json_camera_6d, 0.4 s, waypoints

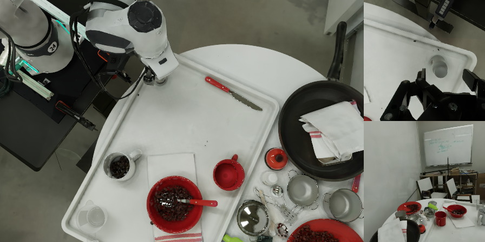R -81 -157 1061, -1 18 98, 17 -97 18, 68. Camera 1120, 0 -18 -98
{"arm": {"position": [-0.081, -0.157, 1.061], "rotation": [-0.985, -0.170, 0.023, 0.171, -0.969, 0.179], "gripper": 0.068}}

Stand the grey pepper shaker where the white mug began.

{"arm": {"position": [-0.075, -0.157, 1.062], "rotation": [-0.985, -0.170, 0.022, 0.171, -0.969, 0.177], "gripper": 0.068}}
